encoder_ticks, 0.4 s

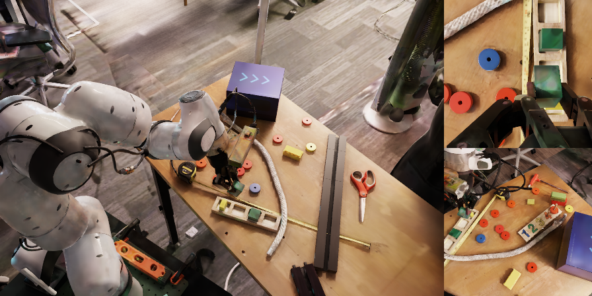R joints -33 -12 27 -152 -26 145 -90, 428 -104 107, 7 -36 -93, -97 -24 2, 27. Camera -150 -483 1135, 51 37 -78, 59 -81 0
1676,1910,2350,318,1754,3692,1019,27

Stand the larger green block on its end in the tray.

1539,1953,2471,259,1337,3756,1381,0
